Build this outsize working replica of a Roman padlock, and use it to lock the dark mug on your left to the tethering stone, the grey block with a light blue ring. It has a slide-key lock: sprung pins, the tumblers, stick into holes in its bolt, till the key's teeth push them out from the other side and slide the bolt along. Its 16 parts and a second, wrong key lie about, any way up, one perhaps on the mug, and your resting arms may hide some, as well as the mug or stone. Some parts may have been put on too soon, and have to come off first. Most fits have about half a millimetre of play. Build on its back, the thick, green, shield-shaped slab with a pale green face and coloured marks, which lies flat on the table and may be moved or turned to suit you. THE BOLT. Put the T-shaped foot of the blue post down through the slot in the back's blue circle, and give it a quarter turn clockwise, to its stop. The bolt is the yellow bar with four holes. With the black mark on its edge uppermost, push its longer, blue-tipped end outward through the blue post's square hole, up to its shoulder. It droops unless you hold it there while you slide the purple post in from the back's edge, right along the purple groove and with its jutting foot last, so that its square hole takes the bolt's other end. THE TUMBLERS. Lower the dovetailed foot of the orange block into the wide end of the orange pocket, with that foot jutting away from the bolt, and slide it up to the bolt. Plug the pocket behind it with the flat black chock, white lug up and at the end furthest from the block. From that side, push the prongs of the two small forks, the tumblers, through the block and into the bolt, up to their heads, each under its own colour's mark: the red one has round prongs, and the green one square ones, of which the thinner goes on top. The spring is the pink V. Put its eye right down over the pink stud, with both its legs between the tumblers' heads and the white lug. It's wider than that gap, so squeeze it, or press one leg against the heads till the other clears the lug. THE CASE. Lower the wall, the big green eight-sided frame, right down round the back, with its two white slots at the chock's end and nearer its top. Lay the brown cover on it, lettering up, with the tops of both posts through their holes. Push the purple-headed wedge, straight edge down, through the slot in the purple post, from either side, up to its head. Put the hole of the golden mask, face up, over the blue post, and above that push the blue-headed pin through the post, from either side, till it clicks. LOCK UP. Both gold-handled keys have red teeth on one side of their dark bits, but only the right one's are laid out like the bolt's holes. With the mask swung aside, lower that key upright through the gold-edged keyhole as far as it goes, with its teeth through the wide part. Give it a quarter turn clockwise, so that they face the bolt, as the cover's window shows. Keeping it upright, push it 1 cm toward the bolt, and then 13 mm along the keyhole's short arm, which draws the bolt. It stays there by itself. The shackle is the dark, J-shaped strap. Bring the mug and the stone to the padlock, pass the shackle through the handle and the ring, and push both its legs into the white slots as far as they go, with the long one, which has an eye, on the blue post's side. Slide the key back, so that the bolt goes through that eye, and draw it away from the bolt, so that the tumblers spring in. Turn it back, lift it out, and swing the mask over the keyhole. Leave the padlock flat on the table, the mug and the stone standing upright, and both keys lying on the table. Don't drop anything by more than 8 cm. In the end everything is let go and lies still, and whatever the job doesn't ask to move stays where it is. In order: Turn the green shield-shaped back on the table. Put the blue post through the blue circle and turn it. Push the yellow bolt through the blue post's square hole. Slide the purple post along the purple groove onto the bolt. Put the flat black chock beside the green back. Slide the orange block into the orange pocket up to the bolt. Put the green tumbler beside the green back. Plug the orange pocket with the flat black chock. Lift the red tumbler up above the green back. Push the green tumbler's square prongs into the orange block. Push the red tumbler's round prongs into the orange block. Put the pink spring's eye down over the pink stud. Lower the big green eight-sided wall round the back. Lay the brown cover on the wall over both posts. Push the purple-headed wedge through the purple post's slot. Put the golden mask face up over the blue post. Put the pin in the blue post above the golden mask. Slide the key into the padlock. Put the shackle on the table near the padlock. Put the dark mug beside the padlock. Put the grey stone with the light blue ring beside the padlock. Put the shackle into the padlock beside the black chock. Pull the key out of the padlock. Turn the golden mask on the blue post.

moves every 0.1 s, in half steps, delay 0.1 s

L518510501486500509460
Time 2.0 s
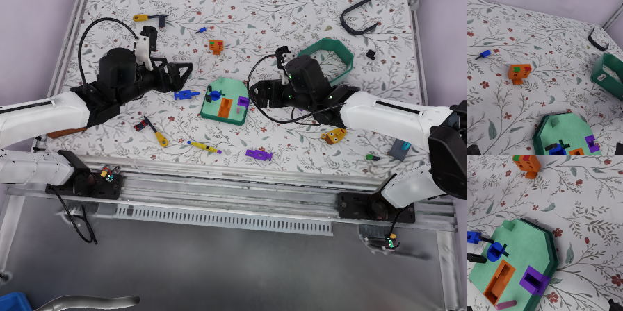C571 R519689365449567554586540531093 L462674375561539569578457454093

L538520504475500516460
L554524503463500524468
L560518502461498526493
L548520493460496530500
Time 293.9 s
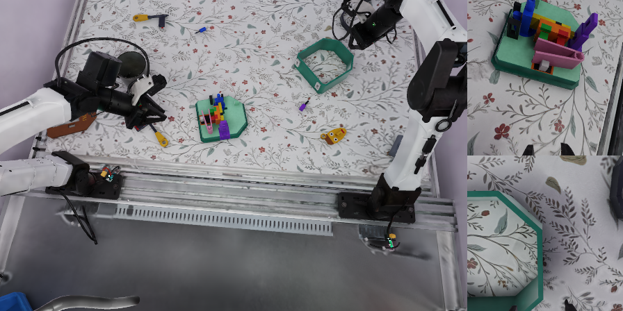C571 R586693404486597521582500557032 L451691345573568506534472410018

R496498498
R498494500
R500492502
R500494500
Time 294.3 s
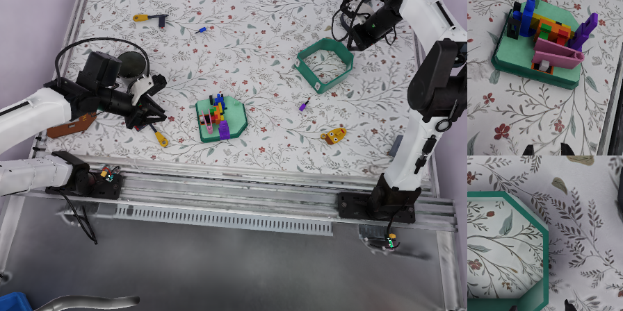C571 R586693404485597521582501557032 L451691345573568506534472410018

R502494500
R500494500
R502494500
hold
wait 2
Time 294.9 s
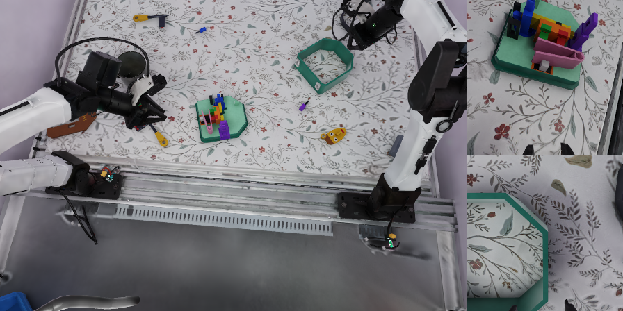C571 R586692404485596522582500557032 L451691345573568506534472410018

hold
R498514502
R496526506
R494538508
R495546510
R495550512
R495552512
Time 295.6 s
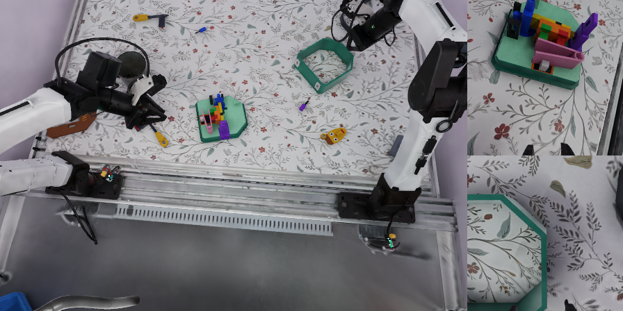C571 R586694405485596523582499557032 L451691345573568506534472410018

R495556510
R494560508494502498500
R494562506492502498500
R494562504492502498500
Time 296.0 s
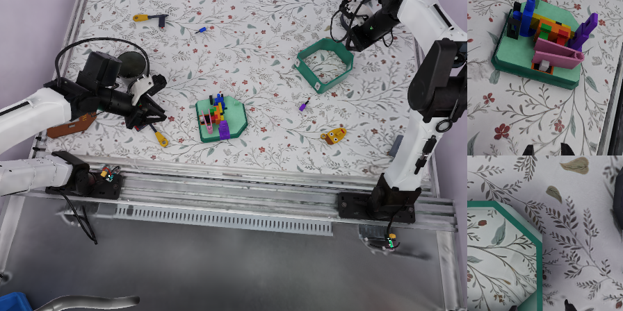C571 R586696406485596525582498557032 L451691345573568506534472410018

R492562504492502498500
R492562502492502498500
R492556502492502498500
R492552498490502499500
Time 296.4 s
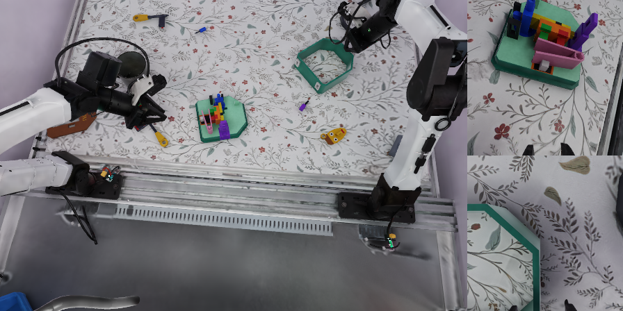C571 R586699407485596525582498557032 L451691345573568506534472410018

R492546498490502499500
R492544496490502499500
R492542496492502498500
R492540496492502498500
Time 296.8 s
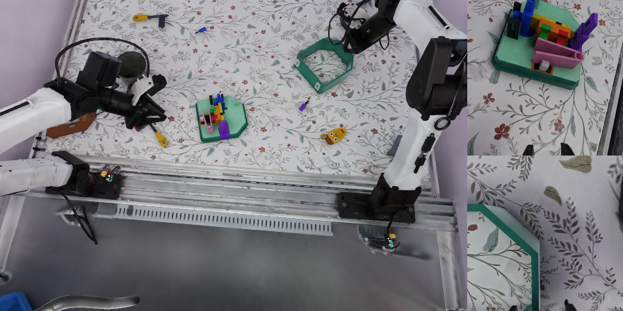C571 R586701407485596524582498557032 L451691345573568506534472410018

R492538496492500498500
R494526496494500498500
R498512498
hold
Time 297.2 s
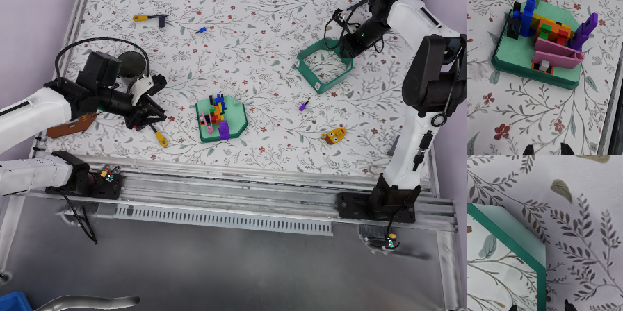C571 R585706407485597521582500557032 L451691345573568506534472410018

R502494502
R502494500
R502494500
R502494500
R502494500
R502494500
R502494500
R502494502
R502492502
R502492502
R500492502
R500492502
R500492502
R500494502
R500492502
R498494502
R498498504
R496504504
R498504504
R500504504
R500504504
R500504504
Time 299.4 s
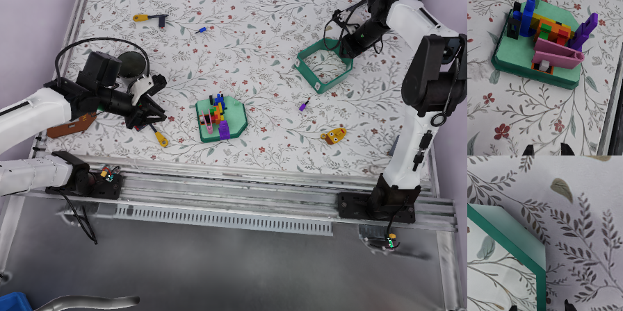C571 R585706407486597521582500557032 L451691345573568506534472410018

R498504502
R500504502
R500504502
R500504500
R500504498
R500506498
R500506498
R500506498
R500506498
R500504498
R500504498
R500506498
R500504498
R500504498
R500504498
R500504498
R500504498
R500504498
R500504498
R500504498
R500504498
R500504498
R500506498
R500504498
R500504498
R500504498
R500504498
hold
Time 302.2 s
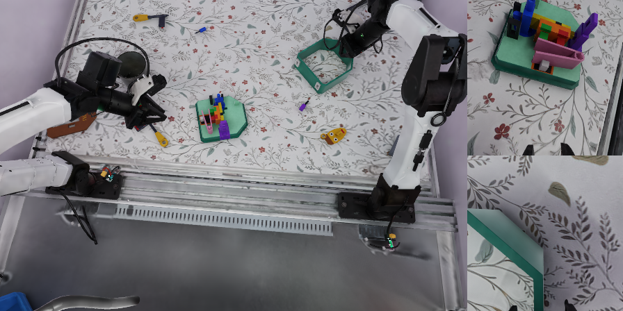C571 R585706407486596522582499557032 L451691345573568506534472410018

hold
hold
hold
R498502498500500500467
R500502498500500500467
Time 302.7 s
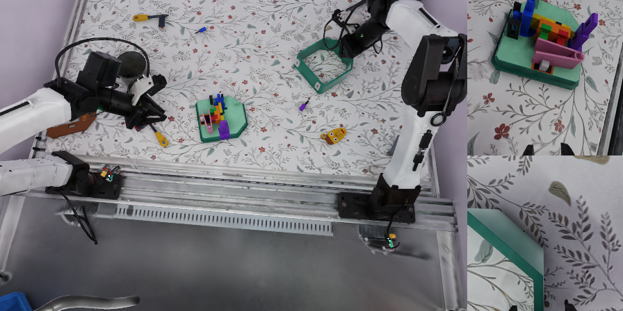C571 R585706407486597522582499557019 L451691345573568506534472410018

R500500498500500500481
hold
hold
R500500500500500498495
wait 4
R500486500
R500472500
R490450499
R482426499
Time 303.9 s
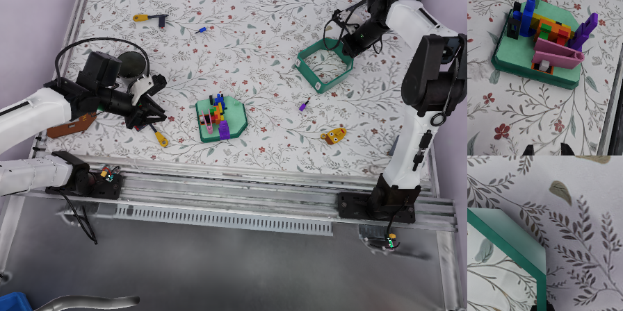C571 R585706407486597521582499557005 L451691345573568506534472410018

R456412497500504500495
R432406498502508502495
R418408497504510502495
R411414489504512502495
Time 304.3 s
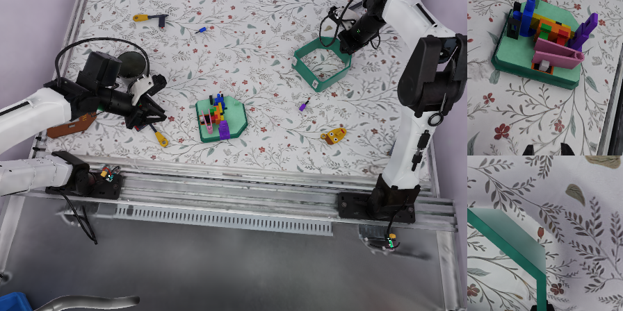C571 R577700405488598517582500557005 L451691345573568506534472410018

R415416483504516502495
R419414485506518504495
R419410483508520504495
R417406483510520503496
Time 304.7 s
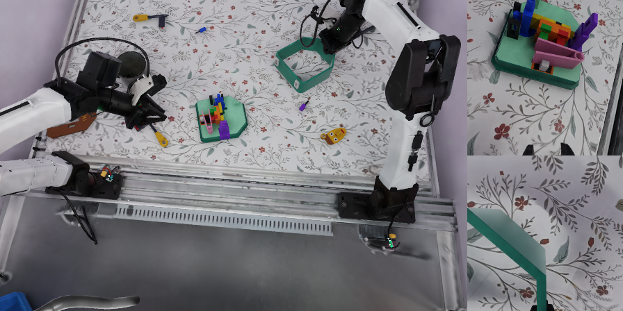C571 R564697401491599513585501553005 L451691345573568506534472410018

R417406481510520503495
R416404475512520505495
R418406471512520505495
R422410467512522505495
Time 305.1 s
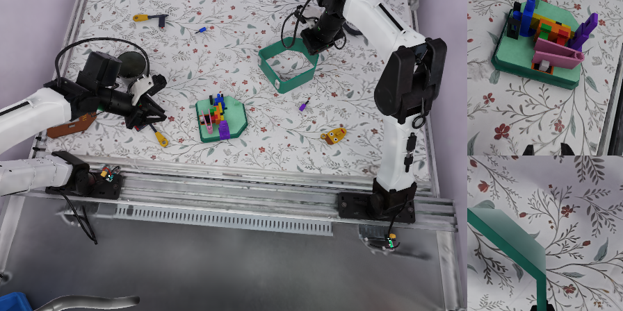C571 R551692395493599513588500548005 L451691345573568506534472410018

R424408464514522505495
R422406465516522507495
R424408462516522507495
R426408460517522509495
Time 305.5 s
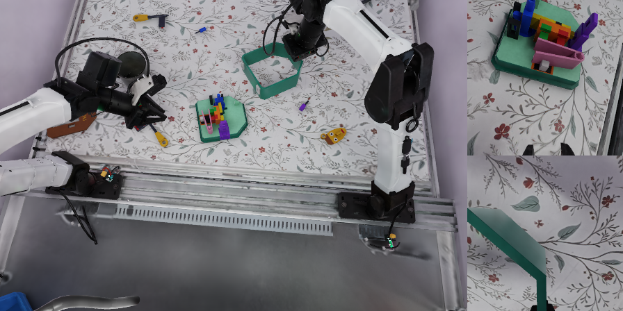C571 R539689388496599512591498542005 L451691345573568506534472410018

R425410456519522509495
R429414454519522509495
R431414450519522509495
R431418448519522511495
